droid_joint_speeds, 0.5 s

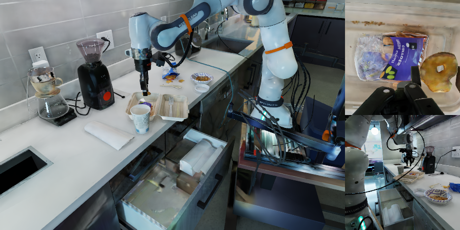R joints 14 22 13 -97 -4 118 8, 589 283 136, -3 2 -100, -33 94 3, 37. Camera 173 1139 630, 26 -79 -56, -95 -31 0

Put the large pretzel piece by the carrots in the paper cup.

[0.24, 0.16, 0.06, 0.33, -0.06, -0.17, 0.28, 0.57]
